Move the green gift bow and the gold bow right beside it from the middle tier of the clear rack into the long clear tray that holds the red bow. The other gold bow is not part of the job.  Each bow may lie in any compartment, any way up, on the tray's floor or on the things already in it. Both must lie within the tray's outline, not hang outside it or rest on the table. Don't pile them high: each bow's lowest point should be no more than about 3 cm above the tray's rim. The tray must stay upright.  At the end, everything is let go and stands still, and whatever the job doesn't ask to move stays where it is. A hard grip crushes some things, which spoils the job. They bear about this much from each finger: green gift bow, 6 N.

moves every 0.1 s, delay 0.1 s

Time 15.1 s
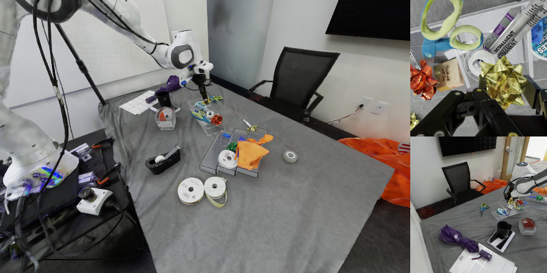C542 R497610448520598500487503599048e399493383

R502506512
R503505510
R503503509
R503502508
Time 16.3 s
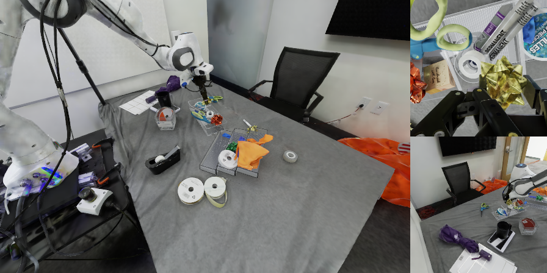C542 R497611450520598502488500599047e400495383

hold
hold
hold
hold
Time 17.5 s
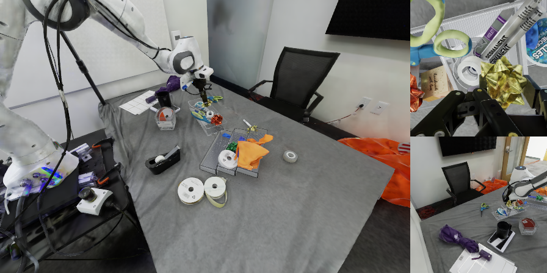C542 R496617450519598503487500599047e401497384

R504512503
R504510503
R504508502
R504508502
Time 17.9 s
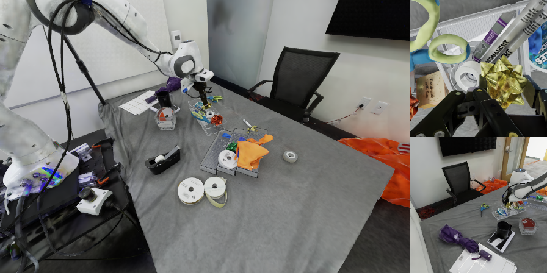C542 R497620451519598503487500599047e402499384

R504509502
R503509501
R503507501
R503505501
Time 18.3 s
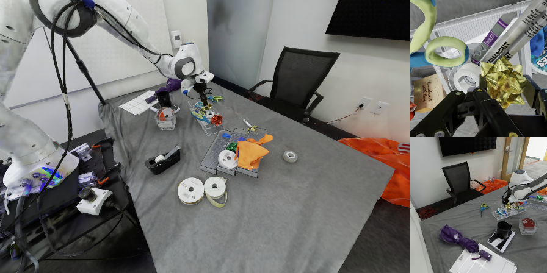C542 R496622451519598503487499599047e402501385

R504502501
R504501501
R503501501499500498522
R502501500499500499522
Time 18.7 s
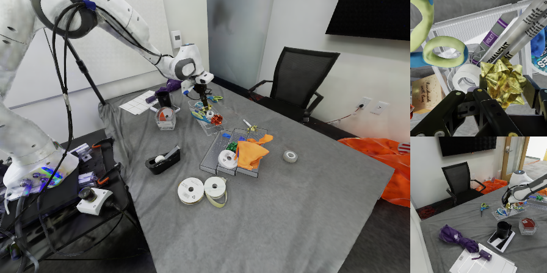C542 R497622451519598503487499599047e403501385

R501501500499500499522
R501500499499500499515
R501500499500500500505
hold
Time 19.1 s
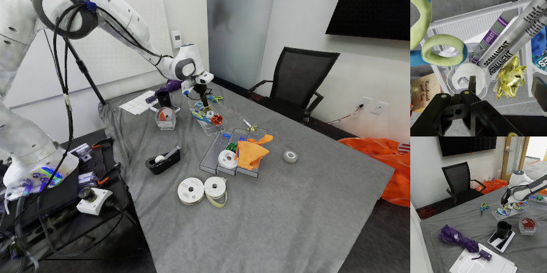C542 R497623451520598502486500599069e403502385

hold
hold
hold
hold
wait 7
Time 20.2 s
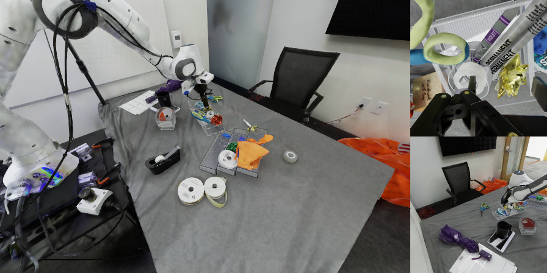C542 R498623451520598502487500599069e403502385

R498500501
R498500501
R498500501
R498500501
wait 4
R497489499499502499500
R495478499499503498500
R492457495499507497500
R488439489499510496500
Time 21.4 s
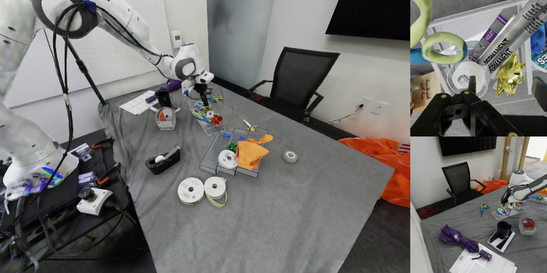C542 R498620452521598503488499599069e401499385

R491435468498513496500
R495439447496514496500
R500458435495514497500
R503475433495513497500
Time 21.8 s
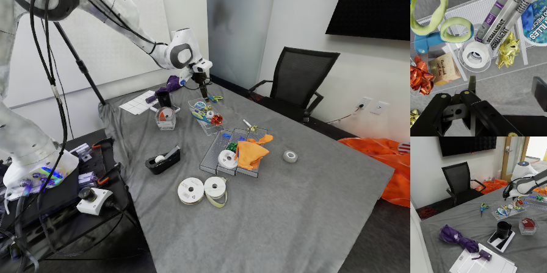C542 R500603445526597502497499600069e397490381

R504488437496512497500
R501494455497509498500
R504496458498509497500
R507495458498509496500
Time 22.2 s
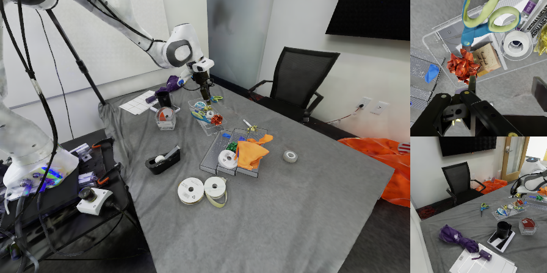C542 R502602430526596497506501600069e395485377

R511493453498510495500
R508492461498508496500
R509492460498508496500
R509491458498508496500
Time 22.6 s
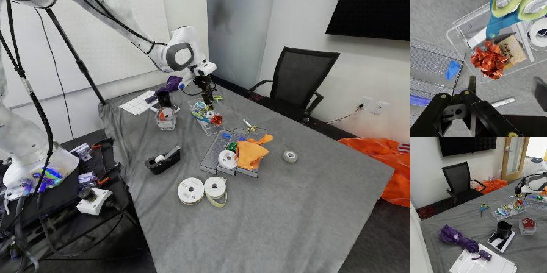C542 R506602419528596495513501599069e395483375

R512491453498509495500
R509492462498507496500
R509492461498507496500
R509492460498508496500
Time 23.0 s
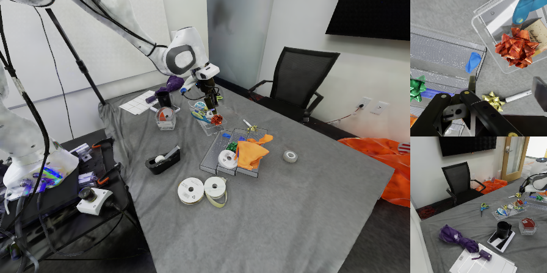C542 R510602407530595493519501598069e396483372

R511492454498509495500
R508492463498507496500
R509493461498507496500
R510494460498508496500
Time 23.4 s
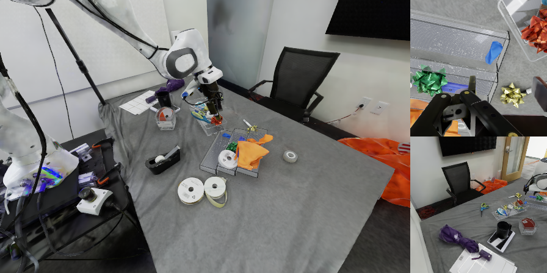C542 R514602396532594490525501597069e397482370

R512494455498509495500
R509495464498507496500
R510498463498507496500
R511501463498507496500
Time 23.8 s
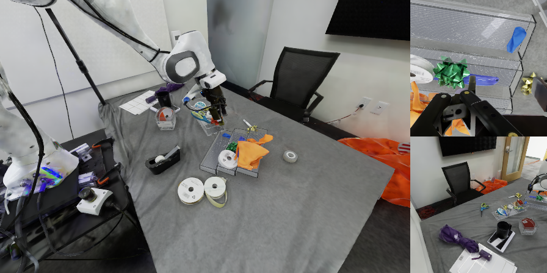C542 R518602385533593488532501595069e398483368

R513503462498508495500
R512503468498506496500
R511505472498506496500
R510505477498505497500
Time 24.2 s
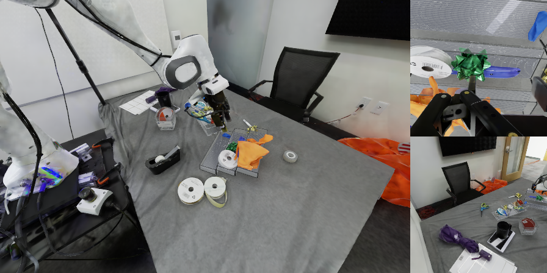C542 R520603375535593486537500593069e400483366

R509504480498505497500
R509503482498504497500
R510502485498504497500
R509500488498503497500
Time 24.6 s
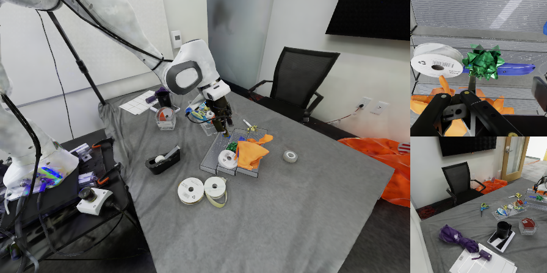C542 R522605370535592484540500592069e401484365

R509500490498503497500
R509500490498503497500
R509500490498503497500
R510500489498503497500
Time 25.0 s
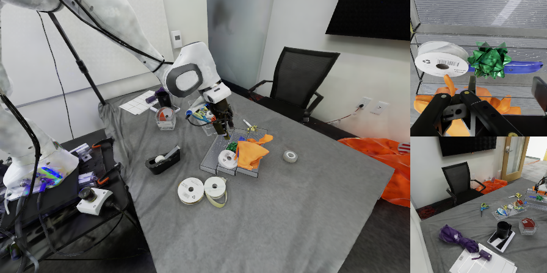C542 R522606367536592484541500591069e402485364

R509500491498503497500
R508499494498503498500
R508498496498502498500
R508497498498502498500
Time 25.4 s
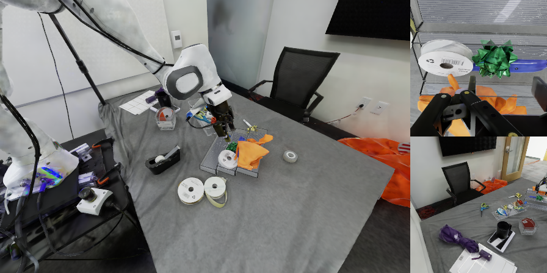C542 R523607366536592483542500591069e402486364

R507497498498502498500
R507497497498502498500
R505497497
R503498498
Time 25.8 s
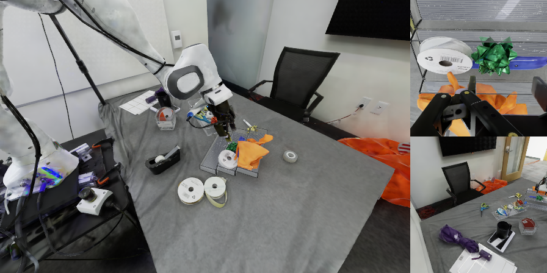C542 R524606365537591482543500590069e403486364

hold
hold
hold
hold
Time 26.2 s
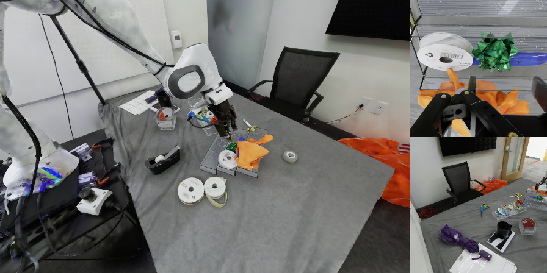C542 R525606365538591481544500590069e403486365

hold
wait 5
R502508498
R506516497
R510524496
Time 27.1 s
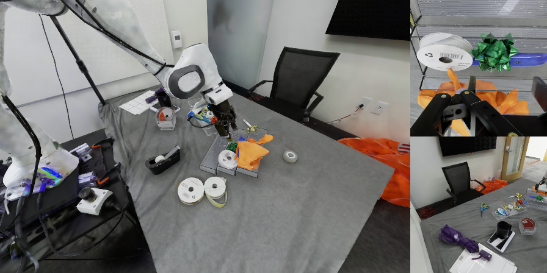C542 R525607365537591481544501590069e404487365

R514528495501499500500
R516526495
R517523497
R516519501503498498500
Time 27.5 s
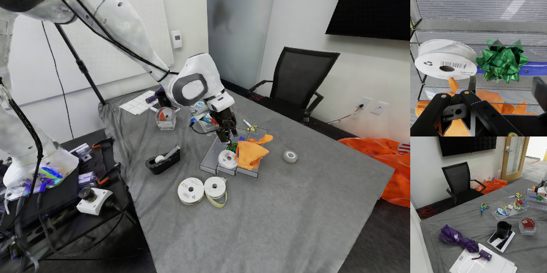C542 R526614362536591479544504590069e407492366

R516516504503498498500
R515512509503498498500
R514509513503498499500
R512505513504499499500
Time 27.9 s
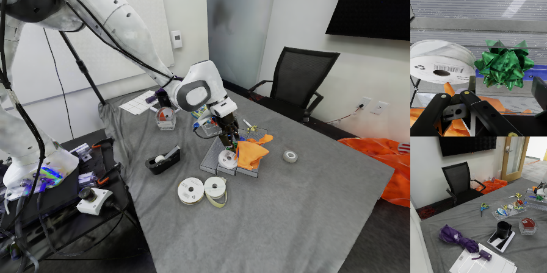C542 R529618363537591479543504590069e409496366

R510504514504499499500
R509503513503500499500
R508503513503500500500
R506503510503500500500
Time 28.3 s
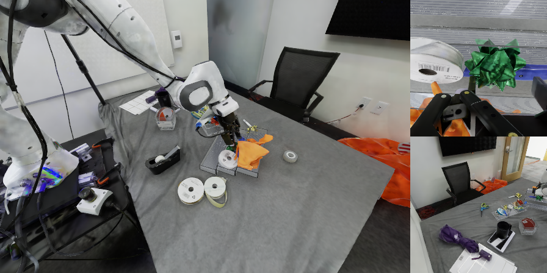C542 R531618365538590480542503591069e410497367

R505503511503501500500
R504504511503501501500
R504503512503501501500
R503503511503501501500
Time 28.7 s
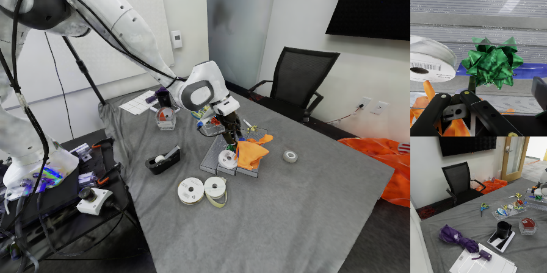C542 R532619367538590480541503591069e410498367

R502503509503501501500
R501503506503501501500
R501503505503501501500
R501503505503501501500
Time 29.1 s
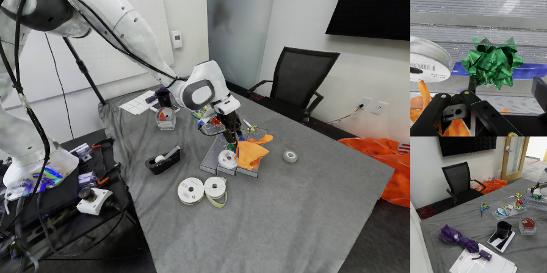C542 R533619368538590480541503591069e411499367

R501503505503501501500
R500502504
R500502502
hold
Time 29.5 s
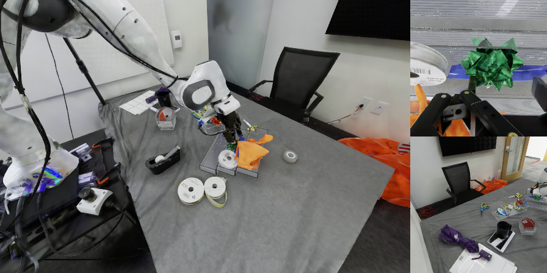C542 R533619369538591482543501590069e411499367

hold
hold
hold
hold
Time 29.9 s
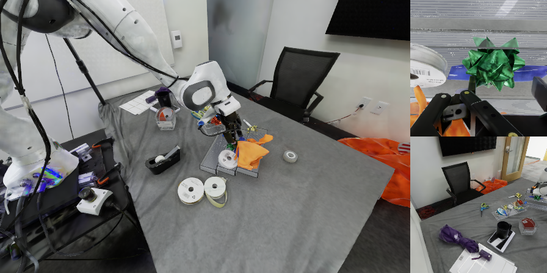C542 R533619369537591482543500591069e411499367

hold
hold
hold
hold
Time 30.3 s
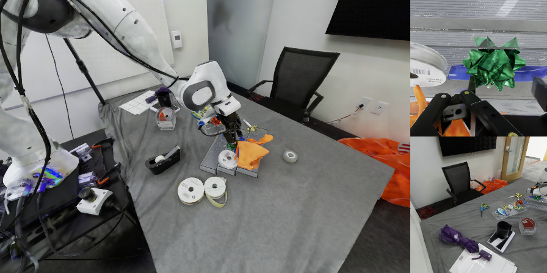C542 R533619369537591482542501591069e411499366

R495499499502495499500
R490499498505489498500
R486501497507486497500
R481501494508485497500
R480502496506490497500
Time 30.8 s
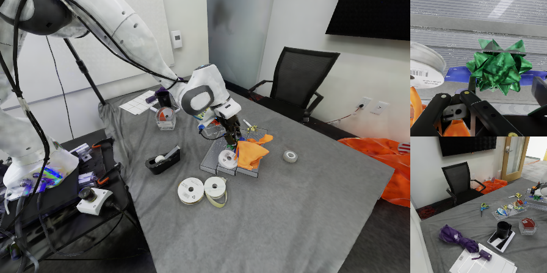C542 R532622369540591491532496595069e412499362

R481503500504494498500
R483504504502497498500
R484505507
R488502505
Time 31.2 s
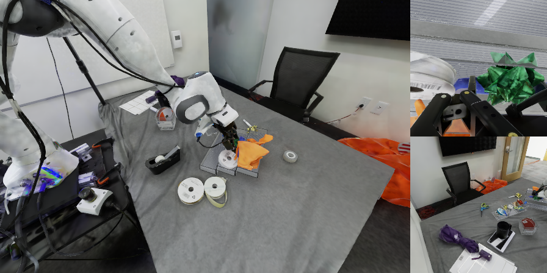C542 R529624368541591495528493596069e413498358

R491499503
R491499502
R491499502
R491499502500499499487
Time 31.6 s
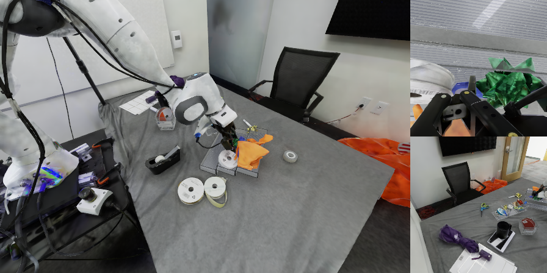C542 R529624368541591495527492596069e413498358

R491499502500499499487
R492499501500499500490
R493500501
R496499499
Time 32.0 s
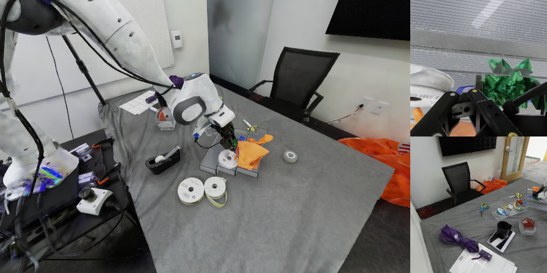C542 R527625369542591496527492596055e412497358

R499497498
R500497498
R501497498
R501498498
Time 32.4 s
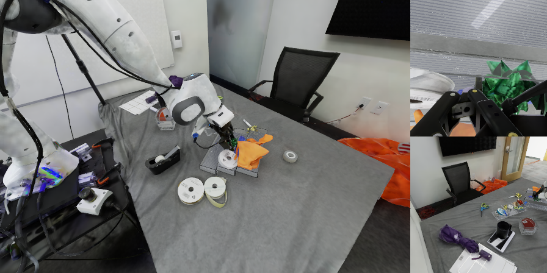C542 R526625369542591496526492596055e412497358

R501498498
R502497498
R502496498
R503492498
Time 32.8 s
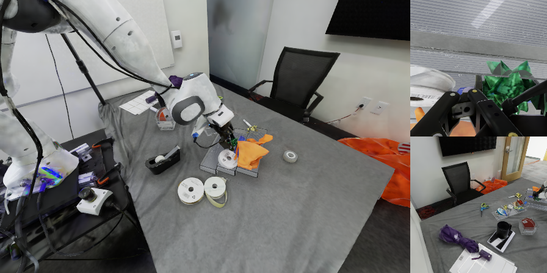C542 R527624369542591496526492596055e412496358

R503488498
R503482497
R502477497
R499472498
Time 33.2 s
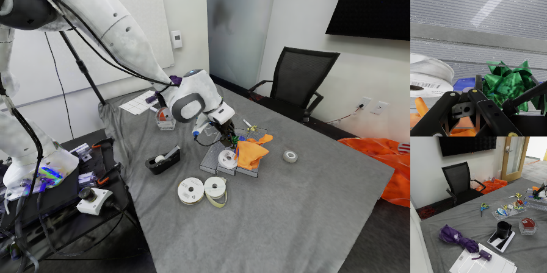C542 R528620369543590496526492596055e410494358

R496468499
R493468502
R490468505
R491478506
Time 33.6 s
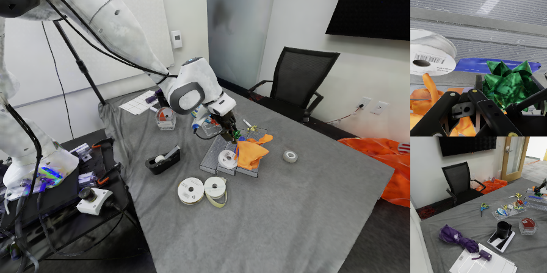C542 R528610369544590496527492596055e407489357

R492488505
R494497504
R496502503
R498503503
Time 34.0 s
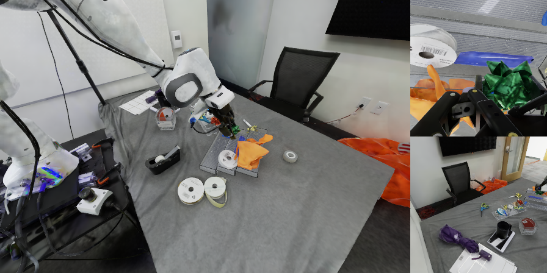C542 R526607369543590496527492596055e405486357

R499502503
R500501503
R501500502
R502499501
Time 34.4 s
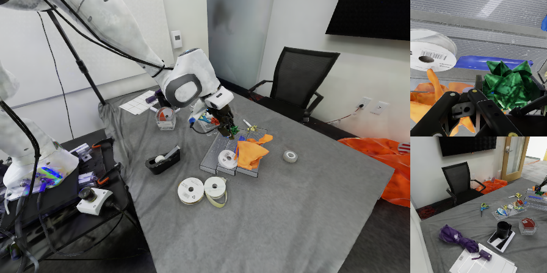C542 R525607370542591496526492596055e405486357

R503499500
R504499499
R503499499
R503500499
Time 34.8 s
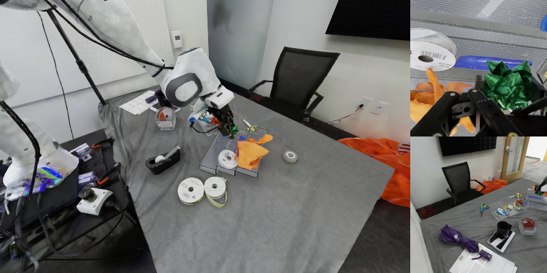C542 R526607370542591496526493596055e405486357

hold
hold
hold
R500502501
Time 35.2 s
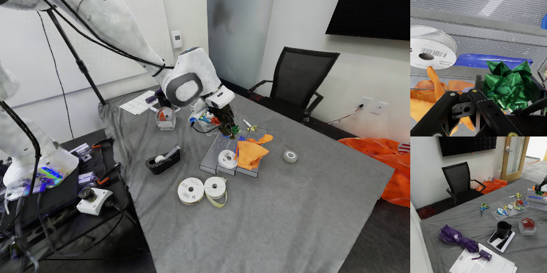C542 R526607370542591496526492596055e405486357

R500502501
R497499508
R494495515500499501500
R489491528499497503500
R484486537499496504500
R485485533499497503500
R483485534499497503500
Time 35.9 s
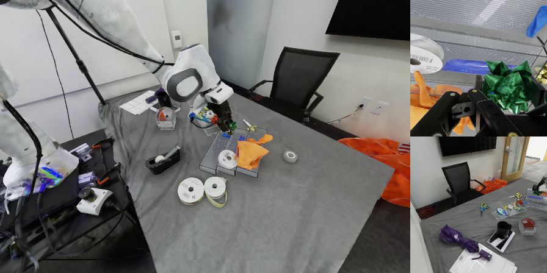C542 R523605379539592497522493597055e403485359

R481486535499497504500
R479488538499497504500
R478490542499497504500
R478492544499497504500
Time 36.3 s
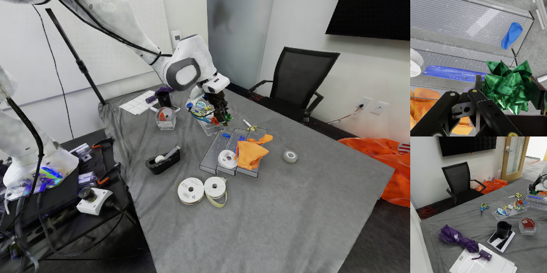C542 R519602390536593498517495598055e401483362

R478493544499497504500
R478495544500498505500
R479496543500498505500
R480496543500498504500
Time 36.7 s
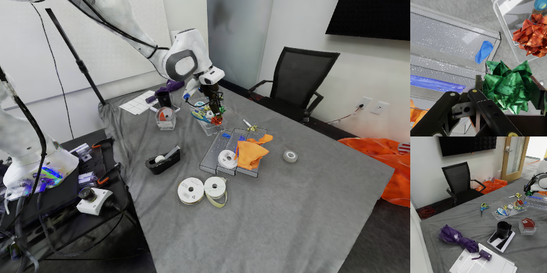C542 R512602404531595500511497599055e399482365

R481497543499498504500
R481497544499499504500
R481498544499499504500
R482499545499499504500
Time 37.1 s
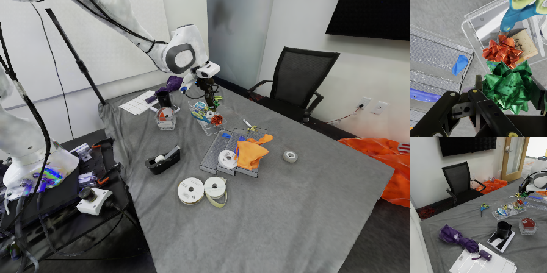C542 R506600418526597500506498600055e397482369

R483501545499499504500
R485503545500499504500
R486504546500499504500
R486505546500499504500
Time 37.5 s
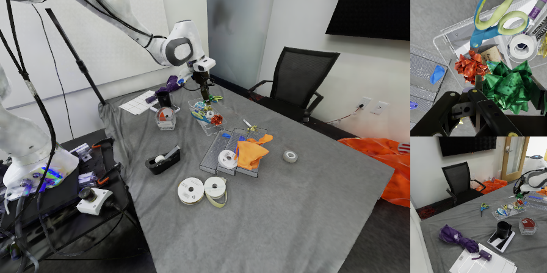C542 R499600431521598501500499600055e396483373

R486505546499499504500
R487508547499499503500
R487510547499499503500
R487513547499499503500
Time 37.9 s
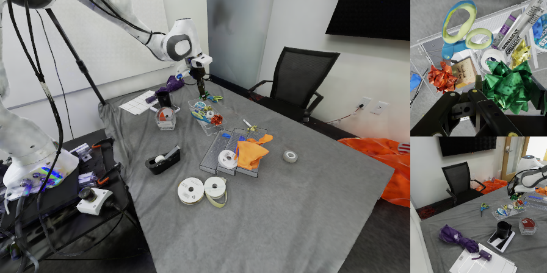C542 R494600445516599501495499600055e396486378

R488519545499499504500
R489525543499499504500
R492527538499500503500
R495531533499500503500
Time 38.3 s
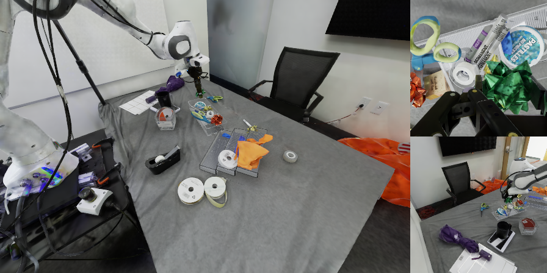C542 R488604457511599501490500599055e398492383

R497531527499500502500
R499529523499500502500
R501522516
R502519513
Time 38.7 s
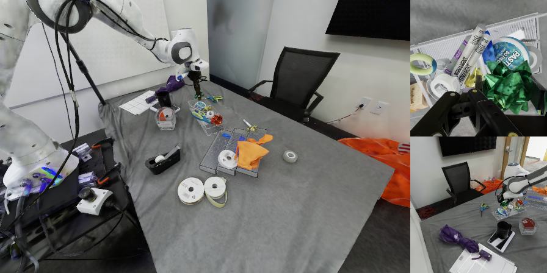C542 R486612464508600501488500599055e400499387

R502517510500501501500
R502516509
R501515508
R501514507499500500500
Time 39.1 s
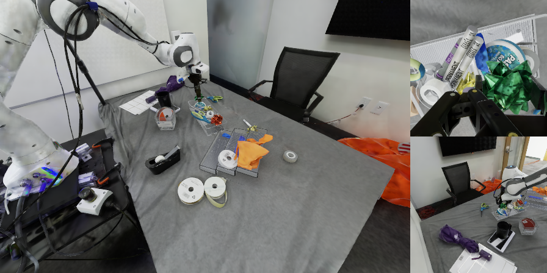C542 R486616466507600501488500599055e401503388

R501513506
R500513506499499500500
R500513506
R501511505
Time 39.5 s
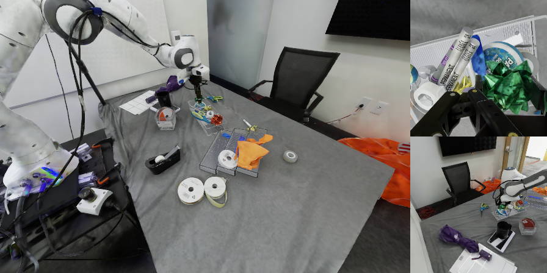C542 R485618467506600501487500599055e402505389

R502509504
R502506503
R502505502
R501504502
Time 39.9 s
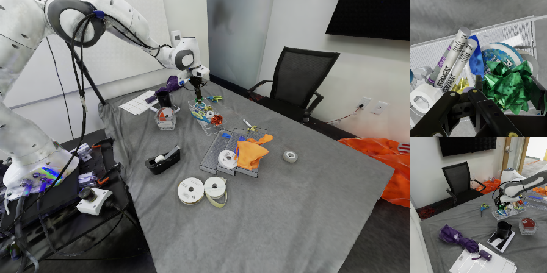C542 R486619467506600501486500599055e402506390

R501504502
R501504501
R501503500
R502502499
